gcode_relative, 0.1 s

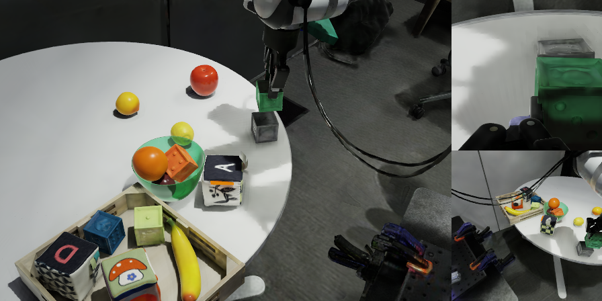R 564 -367 136, 9 6 -99, -60 80 -1, 50. Camera 149 545 830, 38 -64 -66, -86 -51 0

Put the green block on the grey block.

G91 G1 X-0.7 Y0.3 Z-3.1 A0.0 B0.0 C0.0 S11.0
